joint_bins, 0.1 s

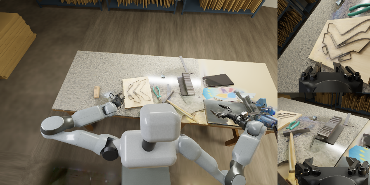R joints 56 -42 -65 94 37 -25 -80, 294 -579 152, 73 39 -56, 48 -88 2, 89. L joints 96 28 -55 -137 -74 32 -23, 466 170 138, 75 -26 -60, -65 -48 -59, 35. Camera -148 43 1234, 50 -1 -87, -5 -100 -2

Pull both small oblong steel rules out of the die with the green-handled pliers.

128 128 128 128 128 128 128 255 127 160 126 145 136 124 155 98
